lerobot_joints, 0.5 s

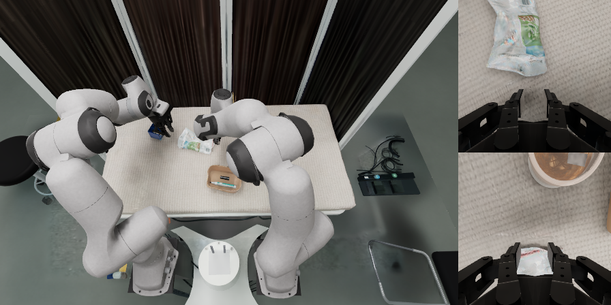R joints 33 24 -8 -122 13 148 74, 529 4 83, 2 7 -100, -97 23 0, 36. L joints 38 31 -34 -116 0 133 74, 562 253 87, -13 -31 -94, -93 37 0, 27. Camera -129 -46 1130, 48 0 -87, 1 -100 1
{"right_j1.pos": 33.5, "right_j2.pos": 24.2, "right_j3.pos": -8.2, "right_j4.pos": -121.6, "right_j5.pos": 12.7, "right_j6.pos": 147.8, "right_j7.pos": 73.8, "right_grip.pos": 42, "left_j1.pos": 38.4, "left_j2.pos": 31.2, "left_j3.pos": -33.9, "left_j4.pos": -116.1, "left_j5.pos": 0.3, "left_j6.pos": 132.8, "left_j7.pos": 73.6, "left_grip.pos": 32}

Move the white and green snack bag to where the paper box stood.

{"right_j1.pos": 33.3, "right_j2.pos": 24.4, "right_j3.pos": -8.4, "right_j4.pos": -121.4, "right_j5.pos": 13.0, "right_j6.pos": 147.6, "right_j7.pos": 72.8, "right_grip.pos": 42, "left_j1.pos": 38.4, "left_j2.pos": 30.9, "left_j3.pos": -34.0, "left_j4.pos": -116.2, "left_j5.pos": 0.2, "left_j6.pos": 132.7, "left_j7.pos": 73.6, "left_grip.pos": 32}
